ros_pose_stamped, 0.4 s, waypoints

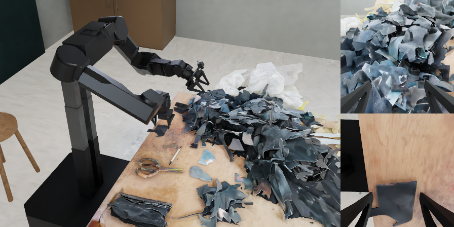R 292 122 16, 0 0 -100, 100 2 0, 72. L 470 282 191, 85 -1 -53, -1 -100 -1, 81. Camera 898 -1474 1257, -27 78 -56, 94 33 0
right_pose: {position: {x: 0.2920, y: 0.1219, z: 0.0160}, orientation: {x: -0.701, y: -0.713, z: -0.001, w: 0.001}}
right_gripper: {position: 0.0722}
left_pose: {position: {x: 0.4697, y: 0.2816, z: 0.1908}, orientation: {x: 0.875, y: -0.008, z: 0.483, w: 0.001}}
left_gripper: {position: 0.0811}

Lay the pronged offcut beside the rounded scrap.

right_pose: {position: {x: 0.2920, y: 0.1240, z: 0.0108}, orientation: {x: -0.702, y: -0.712, z: -0.002, w: 0.003}}
right_gripper: {position: 0.0717}
left_gripper: {position: 0.0815}
